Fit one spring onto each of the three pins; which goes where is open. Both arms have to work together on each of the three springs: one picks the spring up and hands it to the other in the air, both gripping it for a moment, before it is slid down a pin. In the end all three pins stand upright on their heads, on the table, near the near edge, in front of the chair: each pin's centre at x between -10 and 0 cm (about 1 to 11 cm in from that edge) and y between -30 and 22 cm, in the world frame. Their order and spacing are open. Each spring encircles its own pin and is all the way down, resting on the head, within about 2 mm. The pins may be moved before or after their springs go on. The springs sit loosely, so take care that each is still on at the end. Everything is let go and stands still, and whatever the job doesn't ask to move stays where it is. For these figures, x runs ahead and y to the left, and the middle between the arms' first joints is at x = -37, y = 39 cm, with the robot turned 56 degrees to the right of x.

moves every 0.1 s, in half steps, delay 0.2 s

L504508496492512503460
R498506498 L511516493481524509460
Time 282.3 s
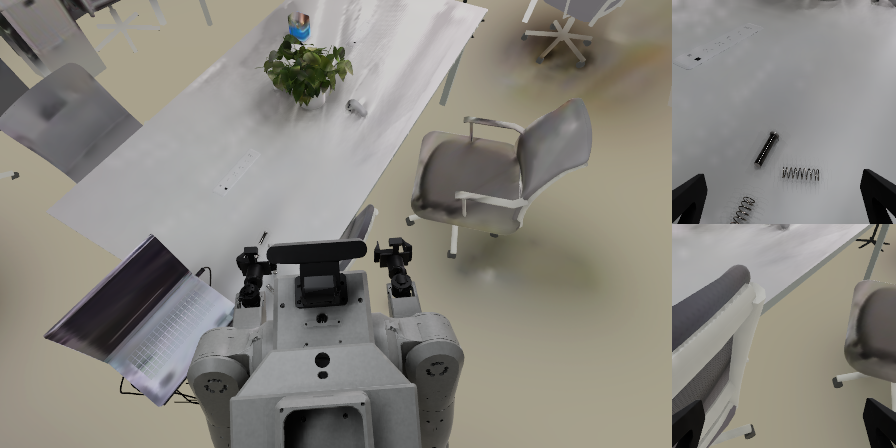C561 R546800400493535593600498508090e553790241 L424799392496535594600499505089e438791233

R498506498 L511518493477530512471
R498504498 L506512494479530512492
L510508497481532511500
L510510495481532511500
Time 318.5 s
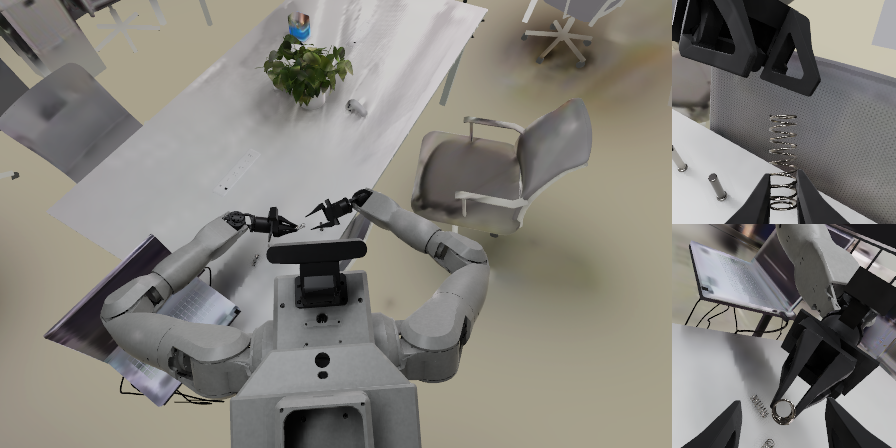C561 R470778407411502454459451577047e595757357 L460789407595530504504501400015e353746315

hold
hold
hold
hold
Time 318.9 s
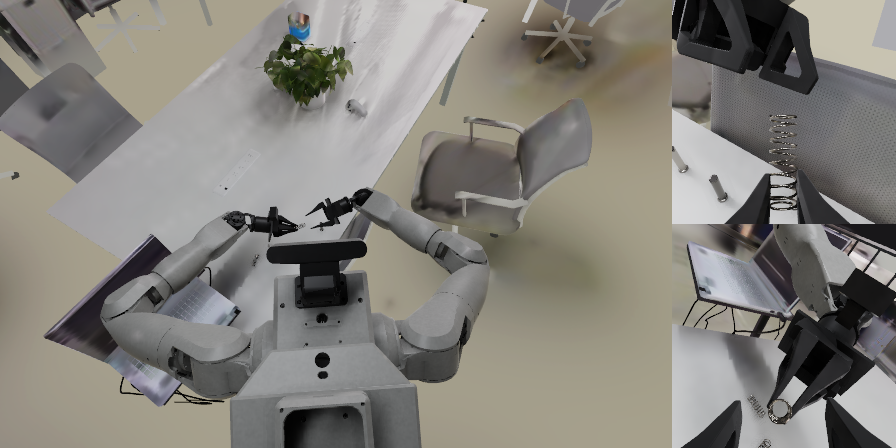C561 R470778408411502455460450577047e594758357 L460788408595529504504501400015e353746315

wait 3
R488508499
R480514497
R476516494
R484510495
R488510497e483524489
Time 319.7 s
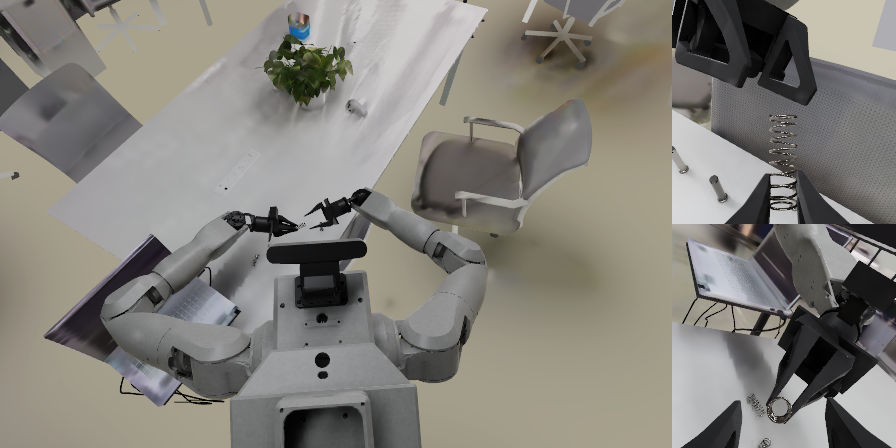C561 R469779408411502454460450577047e593758358 L460788408596529504504501400015e354746315

R490510499e481526487
R486514495
R485520489
R486514495
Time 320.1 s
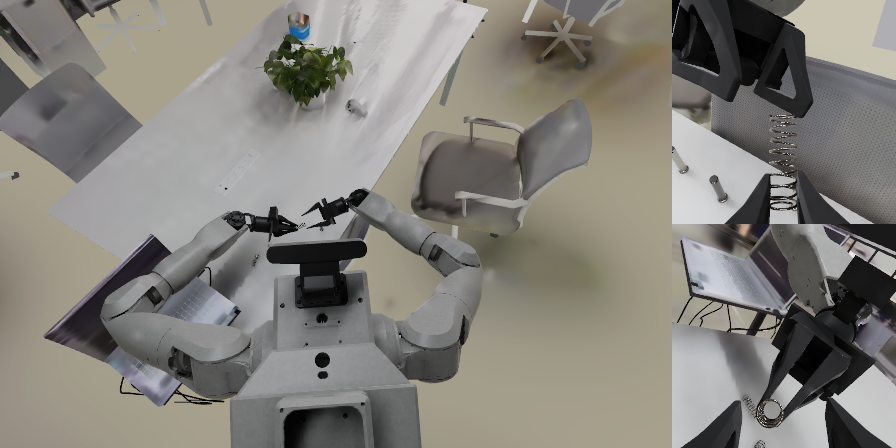C561 R466780408411501455461450577047e590762356 L460788408596529504504501400015e354746315

R490508499
R494504500e485518491
R496502500e489516491
R496504496
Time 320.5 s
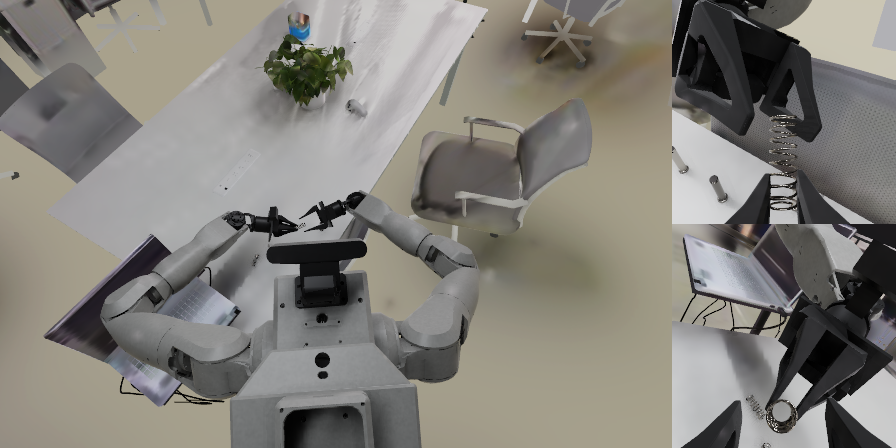C561 R464783407411502454460450577047e588763356 L460788408596529504504501400015e354746315

R498508494
hold
hold
hold
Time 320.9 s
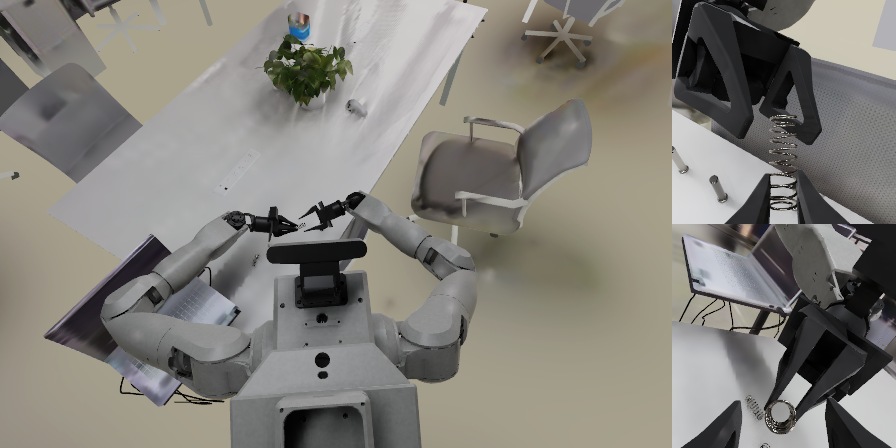C561 R463783407411502455460450577047e587765355 L460788408596529504504501400015e354746315

R500500500500500500463
R500500500500500500463
R500500500500500500477
R500500500500500500495
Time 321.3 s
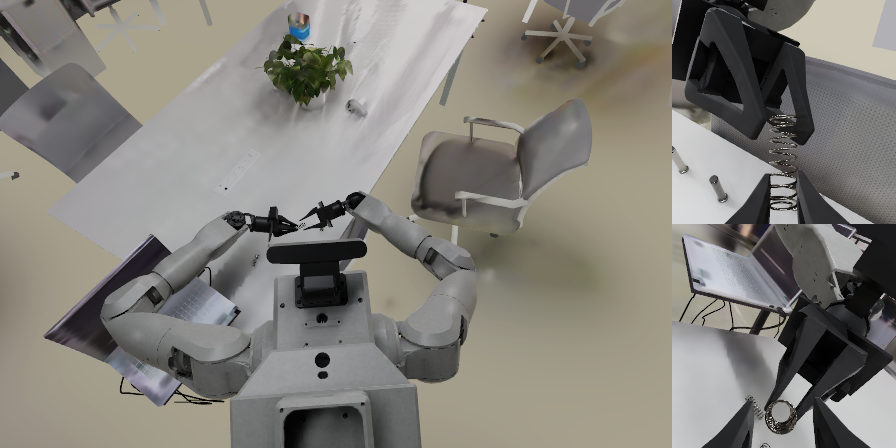C561 R463783407411502455460450577033e587765355 L460788408596529504504501400015e354746315

R500500500500500500495
R500500500500500500495
R500500500500500500504
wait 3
L500500500500500500533
L500500500500500500533
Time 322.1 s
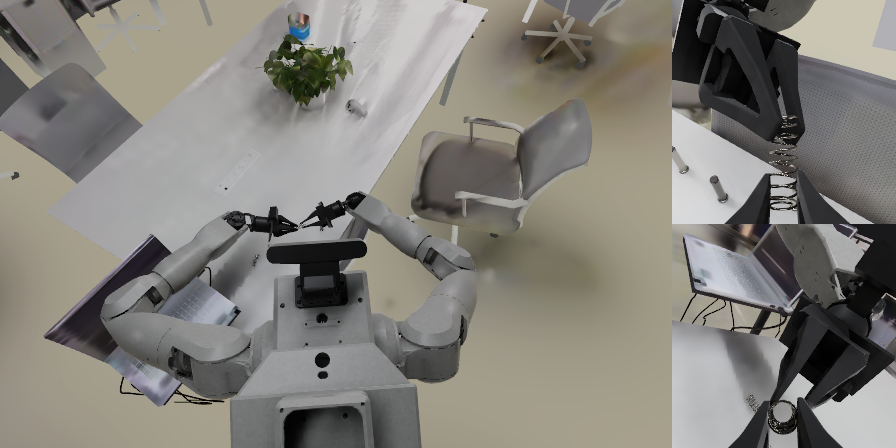C561 R463783407411502454460450577015e587765355 L460788408596529504504501400015e354746315

L500500500500500500522
L500500500500500500505
hold
hold
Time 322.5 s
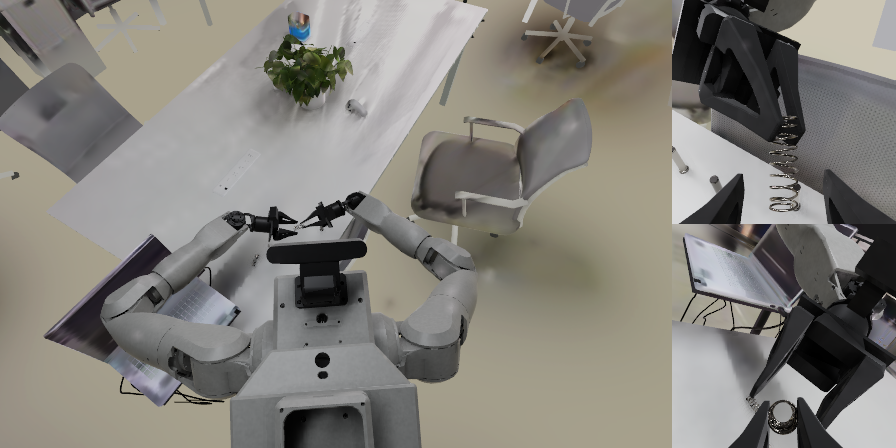C561 R463783407411502454460450577015e587765355 L460788408596529504504501400046e353746315

hold
R512490501 L476494498
R524480502498500498500 L454486499
R539478515497504490500 L438482497500498502500
R552478528495508484500 L428486501498494504500
R555480542495510482500e536478497 L430498497493482510500
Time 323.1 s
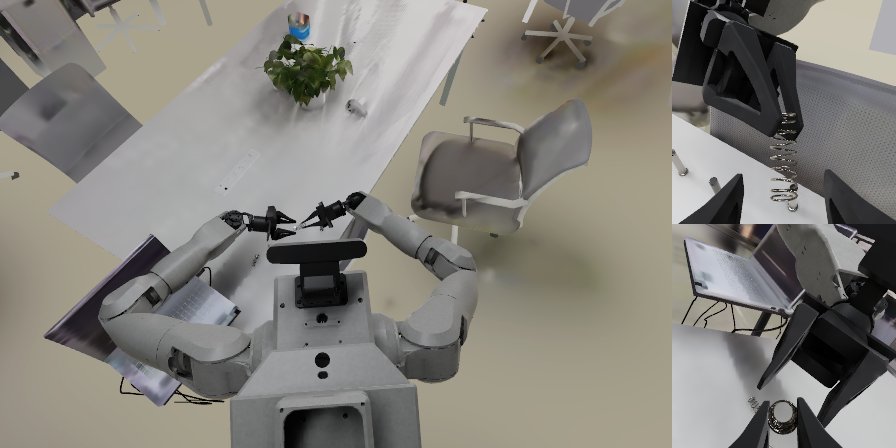C561 R465782406411502454459452578015e588764355 L457786407596528504504501400046e352744314

R553482548495510482500e528480500 L436508493491472513500
R545492545495510482500 L439522483487468517500
R541504541495508482500 L439530479485468517500
R541502545495508482500 L443536478487468517500
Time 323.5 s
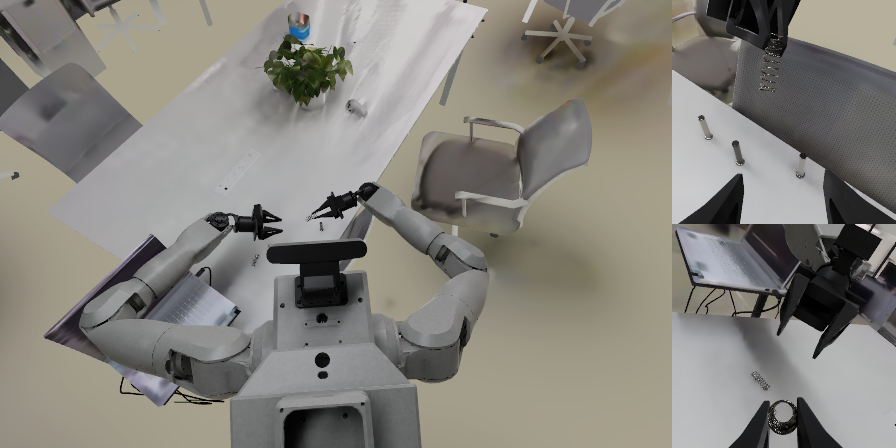C561 R475778415409511461460461582015e595760355 L445785408593534516518498402046e346738306

R544500553495510482500 L445538478487468517500
R544500555495510482500 L450540476485468517500
R542504553493510481500 L450540476487468515500
R538506551494510479500 L454542476487468515500
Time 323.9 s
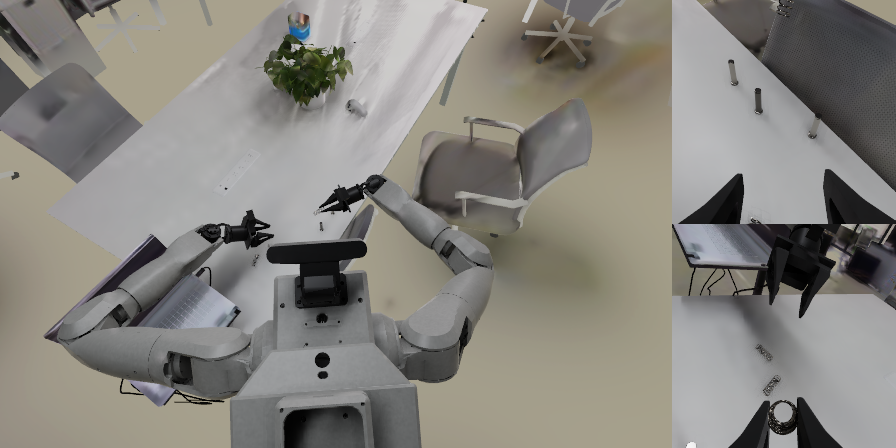C561 R481779422409520464460468586015e597756356 L436790406584545531538493408046e341731298

R538506553496510480500 L454544476485468517500
R538506553495508482500e493488514 L456544477487468517500
R538506555495508482500e489490515 L457542479487470515500e494492471
R532510555493510483500 L460546477487470515500e498498476
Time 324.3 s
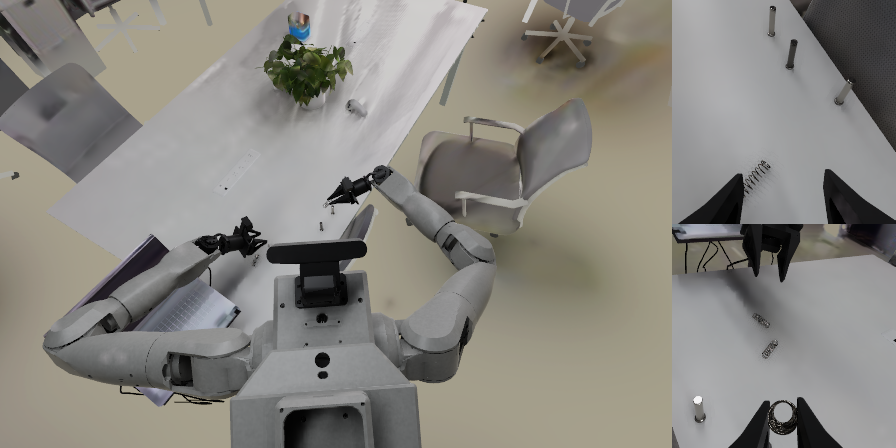C561 R489782433410532470462479590015e598752360 L426799402567558546562490422046e338726291

R526512550493510483500 L460554475485466517500
R522510550495508482500 L464558469483468515500
R526512552495508482500 L466554475485470515500
R526516554495508482500 L467550482487468515500
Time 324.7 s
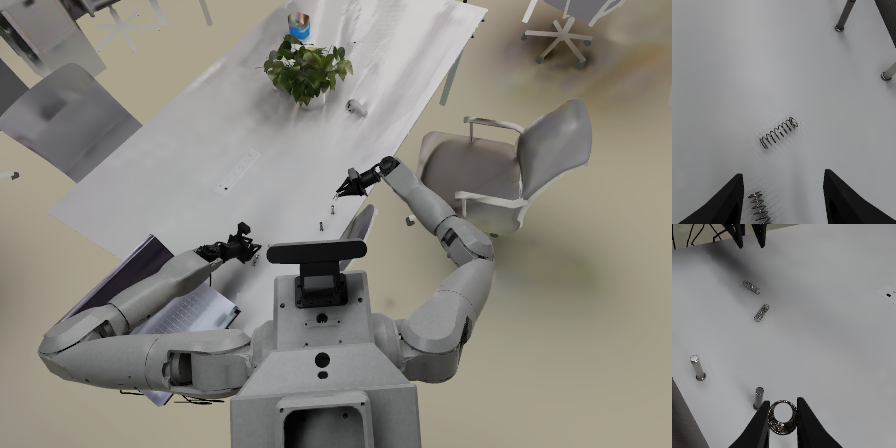C561 R497785443413543475467488594015e596749363 L418808399548569554580492440046e338726287

R522520552495510484500 L473550482487468515500
R511532541493510481500 L483554483487470513500
R502538530493508483500 L493554487489474513500
R495526518497504490500 L501538490491484507500
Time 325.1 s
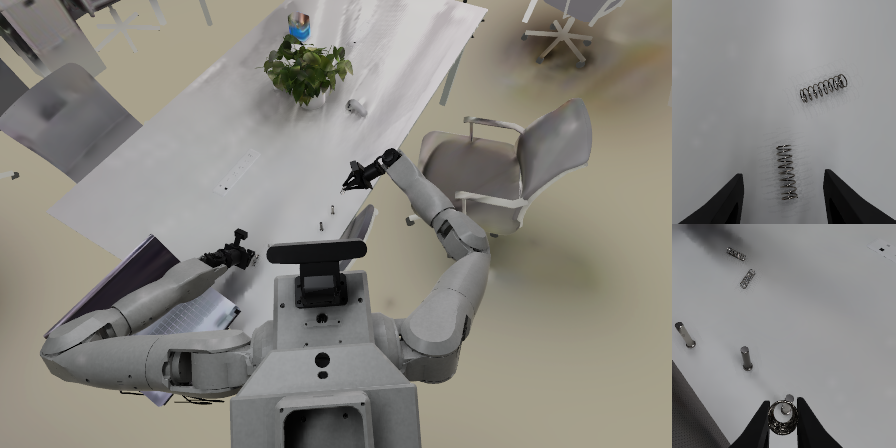C561 R503790454418553479472495596015e592746367 L409817397526578557592498462046e338728286

R486520505 L506526494496494502500
R488520499 L500520498
R488524497 L494518500
R488522497e482518497 L492516499
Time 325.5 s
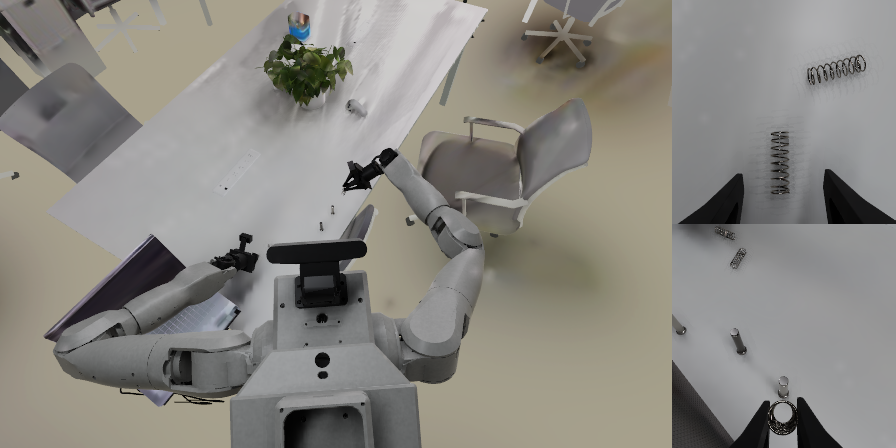C561 R502796456421557480475499597015e588747369 L411824395518582555596499470046e340733287

R490520495e484518497 L496514500
R488520493 L500514500
R490518493 L500512500
R492518495 L498512498
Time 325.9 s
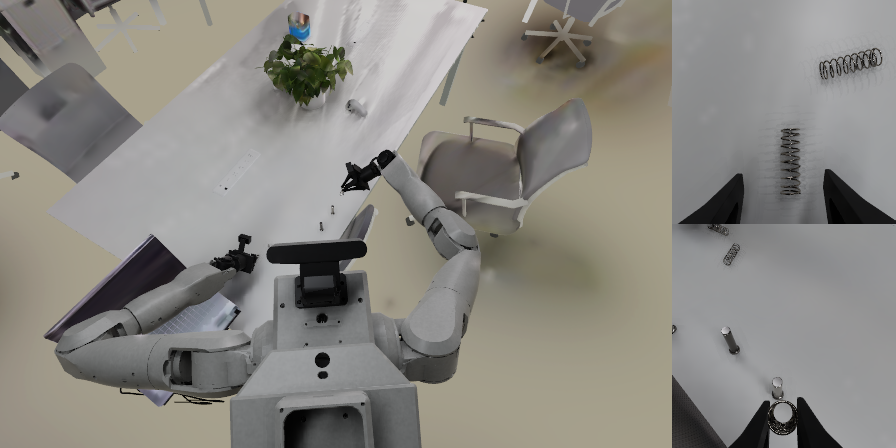C561 R501799457421558481475499597015e586749369 L409826395516582555596500471046e341734288

R494514496 L498510498
R494510496 L498510498
R496508498 L500508498
R496506498 L500506498
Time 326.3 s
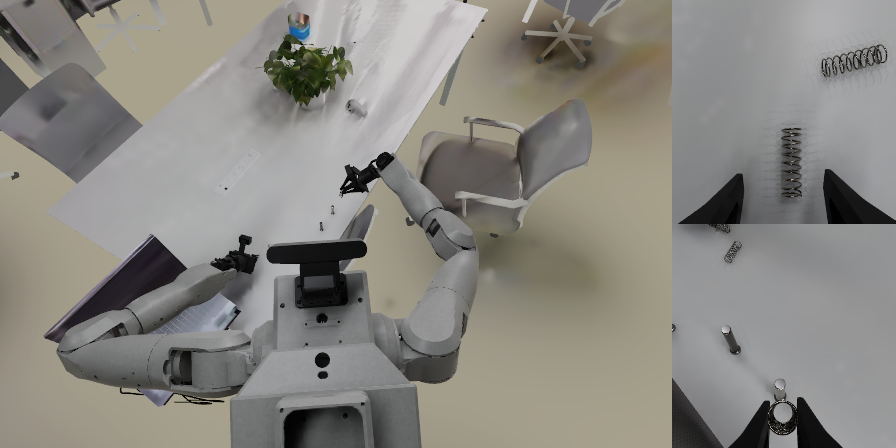C561 R500801456421558480475499597015e585750369 L409828395516582555596500472046e341735288

R498504498 L498504498
R498502498 L498504500
R496502498
R498504498
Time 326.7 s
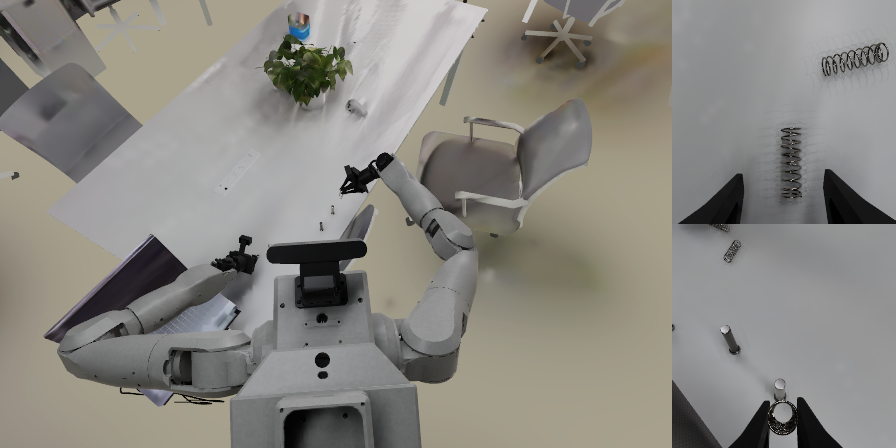C561 R500802456421558480475499597015e584750369 L409828395516582555596500471046e341735288

R498502498
hold
hold
hold
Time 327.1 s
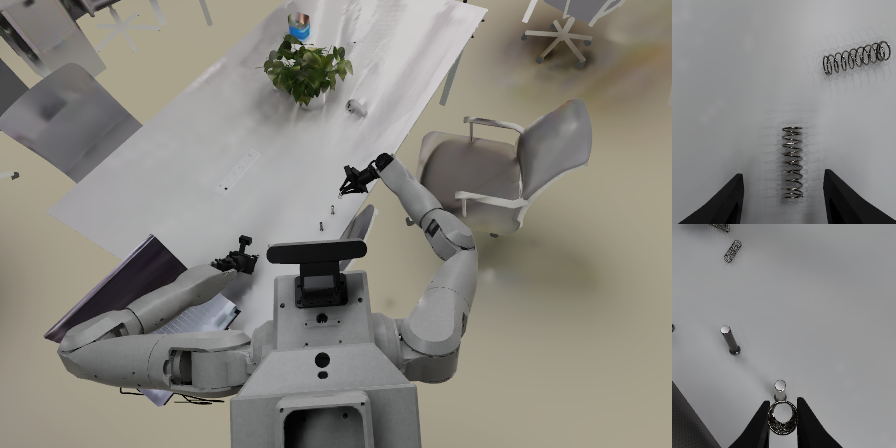C561 R499802456421557480475499597015e584750369 L409829395516582555596500471046e341735288

hold
R486510495
R475518490
R479516490
R479514488
R482512495
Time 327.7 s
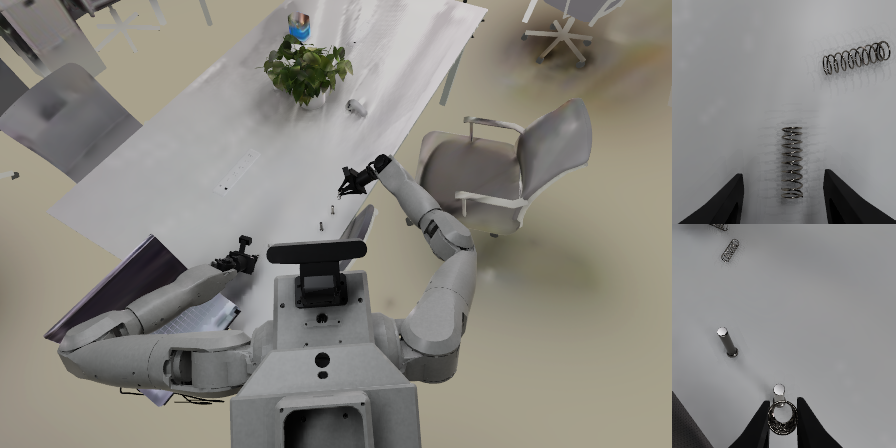C561 R497804455421558480475499597015e583751369 L409829395516582555596500471046e341735288

R482510495
R484508495
R490512495
R496514498
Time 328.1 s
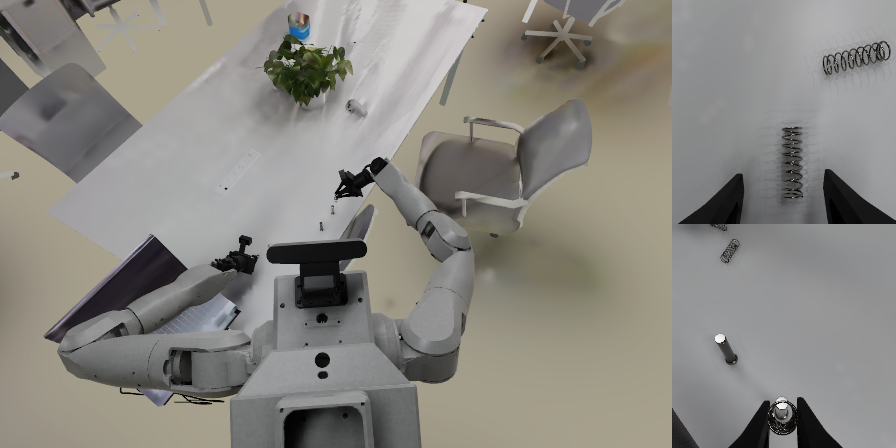C561 R494806454421557480475499597015e582752369 L409829395516582555596500471046e341735288

R494514500
R496512500
R496508500
R498506500
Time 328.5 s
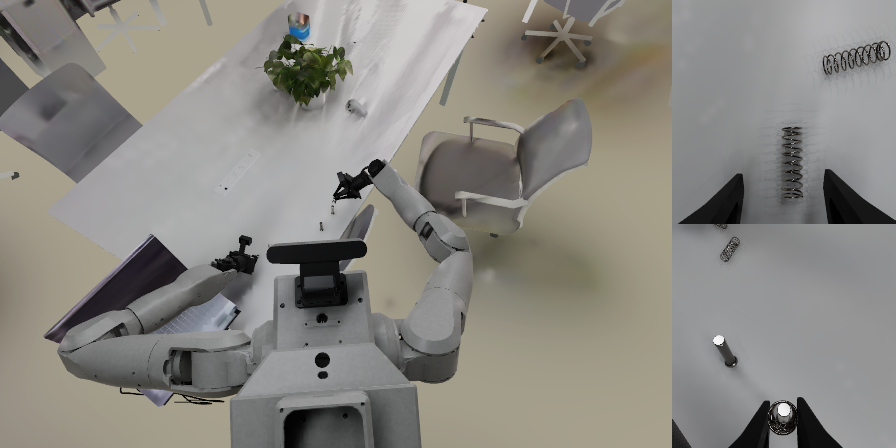C561 R493809453421558480475499597015e580753368 L409829395516582555596500471046e341735288

R500506502
hold
hold
hold
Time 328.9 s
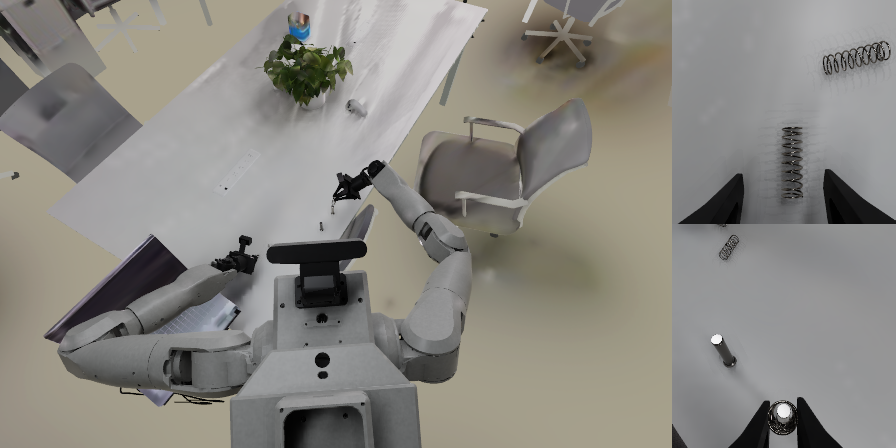C561 R492809453421557480475499597015e580753368 L409829395516582555596500471046e341735288

hold
R500504500
R498508500
R498512500
R496512498
R496512500
